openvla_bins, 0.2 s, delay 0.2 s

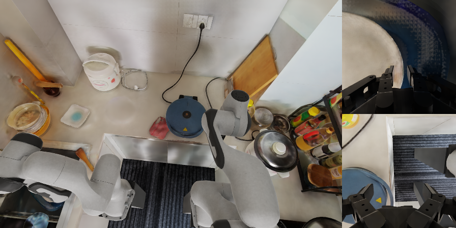R 251 93 980, -4 50 86, -12 85 -50, 85. L -697 523 1220, 4 51 86, 89 38 -27, 24. Camera 1405, 2 -48 -88

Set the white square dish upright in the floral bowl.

128 128 128 128 128 128 255 128 110 102 128 128 128 73
